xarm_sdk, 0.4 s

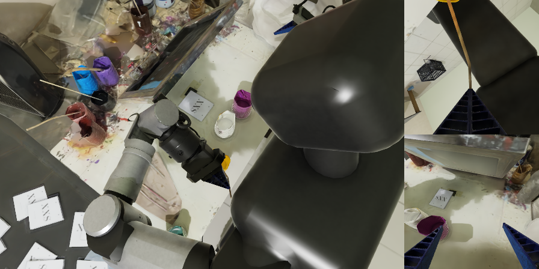R 244 -421 240, 77 30 -57, 37 -93 -1, 103. L 117 50 201, -82 -1 -57, -34 -79 51, 2. Camera 101 195 958, 20 -29 -94, -82 -58 0
right.set_servo_cartesian([243.9, -421.0, 239.7, -179.4, -55.4, 21.0])
right.set_gripper_position(850)
left.set_servo_cartesian([116.6, 49.8, 200.9, 137.9, 40.0, -53.6])
left.set_gripper_position(17)

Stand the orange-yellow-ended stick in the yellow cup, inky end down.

left.set_servo_cartesian([124.3, 47.3, 180.9, 138.0, 40.3, -53.3])
left.set_gripper_position(0)
